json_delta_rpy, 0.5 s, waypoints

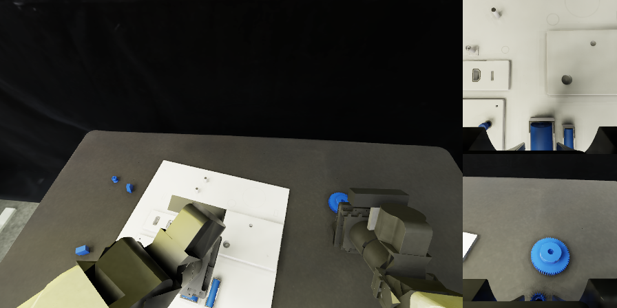R 432 -251 23, 81 4 -59, 5 -100 0, 35. L 288 75 64, 41 -5 -91, -18 -98 -3, 39. Camera 198 -25 569, 62 9 -78, 10 -99 -3

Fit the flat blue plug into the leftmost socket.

{"right": {"position": {"x": -0.2, "y": 0.1, "z": 0.0}, "grip": 0.47}, "left": {"position": {"x": 39.1, "y": 49.1, "z": 26.7}, "rotation": {"roll": -1.0, "pitch": -0.6, "yaw": 3.4}}}
